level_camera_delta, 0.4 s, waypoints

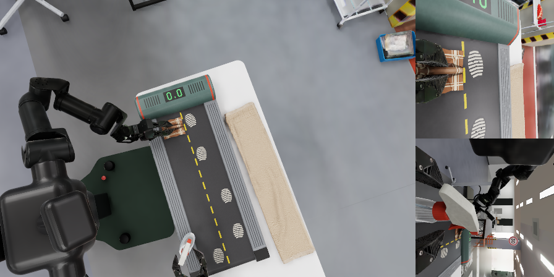R -87 1234 -299, -39 5 92, 92 0 39, 70. L -164 1396 228, 75 63 21, 27 0 -96, 12. Camera 1477, 1 99 12, 100 -1 0

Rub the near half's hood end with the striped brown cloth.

R500500500500500500501 L505501485500503500488
